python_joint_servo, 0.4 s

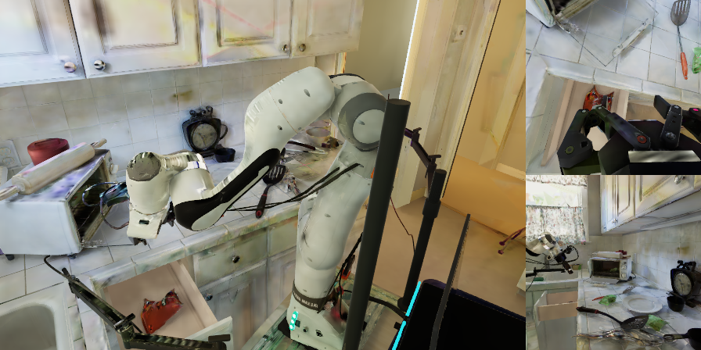R joints 32 -22 11 -148 -34 129 -109, 388 220 116, 44 -27 -86, -16 -96 22, 83. Camera -324 661 721, 54 -70 -47, -79 -61 0
arm.servo_j([0.558, -0.393, 0.186, -2.576, -0.597, 2.243, -1.903])
arm.gripper.move(0.083)

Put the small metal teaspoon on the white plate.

arm.servo_j([0.362, -0.164, 0.024, -2.313, -0.407, 2.173, -1.467])
arm.gripper.move(0.082)
